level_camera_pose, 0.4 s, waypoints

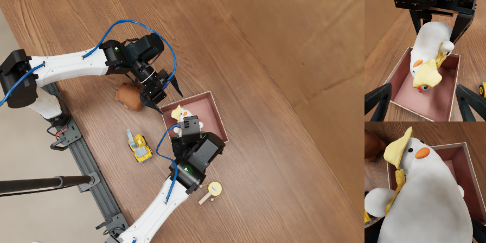R 31 958 109, -4 83 55, 99 -6 15, 65. L -31 925 210, 62 47 -63, -76 18 -62, 79. Camera 1129, 1 99 16, 100 -1 0
R508740277496583555599494515065 L492731302562547437424518438079

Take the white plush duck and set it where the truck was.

R508739277497583555599494515024 L501740293562547438424517437092
